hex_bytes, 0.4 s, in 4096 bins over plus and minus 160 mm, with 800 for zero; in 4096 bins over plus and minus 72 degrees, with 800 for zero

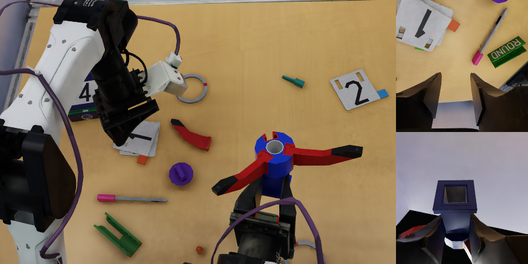R 47 622 224, 28 19 94, -96 11 26, 31. L -221 741 368, 14 97 -22, 35 -25 -90, 43. Camera 854, -9 90 43, 99 10 0

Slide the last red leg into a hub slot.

8008008007FF800804CE8A587259077CF900B1F7B8
